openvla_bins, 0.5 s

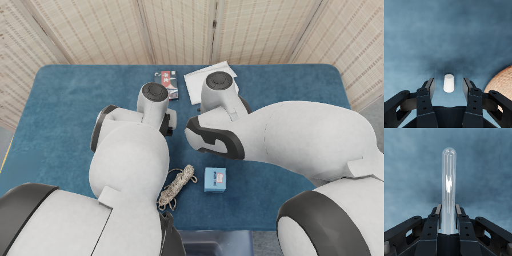R 72 8 876, 1 40 92, 1 92 -40, 19. L -179 33 881, -25 39 88, 2 92 -40, 44. Camera 858, -1 -39 -92

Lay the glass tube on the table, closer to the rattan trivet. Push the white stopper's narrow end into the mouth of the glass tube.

69 136 128 128 128 128 0 120 127 125 129 189 101 132
